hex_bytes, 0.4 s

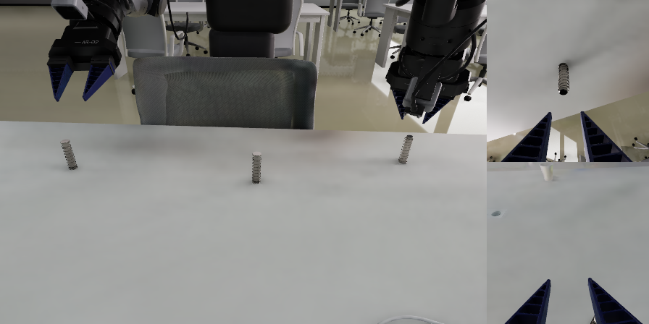R -290 178 526, 2 42 -91, -100 1 -1, 45. L 324 233 569, 15 95 28, -85 -1 52, 36. Camera 332, 0 51 86, 100 0 0

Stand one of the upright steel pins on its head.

5C19C07868DF8D47959397C77F974780A7FF802A5E
